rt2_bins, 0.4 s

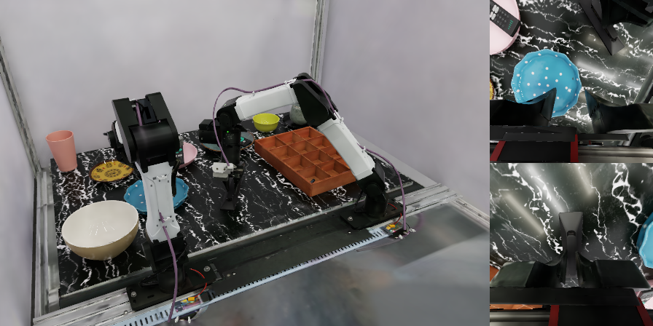R 272 32 33, -30 20 -94, 55 84 0, 17. L 298 226 82, 25 -66 -71, -93 -37 2, 61. Camera -633 421 705, 78 -37 -51, -44 -90 0

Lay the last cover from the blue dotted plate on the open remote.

0 128 128 128 128 128 128 250 128 128 128 128 128 128 68
